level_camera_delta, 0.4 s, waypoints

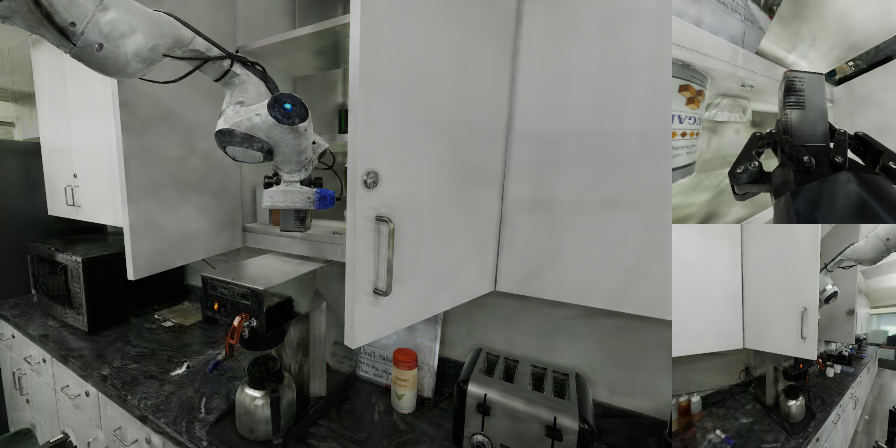R -109 61 878, -7 52 85, -100 -2 -7, 75. Camera 688, 0 14 99, 100 -1 0

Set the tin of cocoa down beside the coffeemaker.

R470540460503483499460
